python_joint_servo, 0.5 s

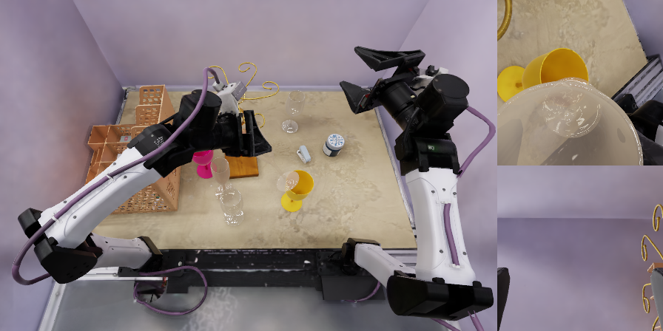R joints -6 62 73 -10 -25 91, 349 -230 469, 94 34 0, 0 0 -100, 87. L joints -47 77 84 -35 11 -39, 232 -17 336, 46 -75 -47, -44 -65 62, 55. Camera -112 11 859, 48 -1 -88, 0 -100 0
right.servo_j([-0.098, 1.082, 1.278, -0.182, -0.441, 1.583])
right.gripper.move(0.087)
left.servo_j([-0.813, 1.344, 1.459, -0.611, 0.184, -0.673])
left.gripper.move(0.055)

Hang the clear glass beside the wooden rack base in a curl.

left.servo_j([-0.702, 1.359, 1.505, -0.344, 0.206, -1.109])
left.gripper.move(0.040)
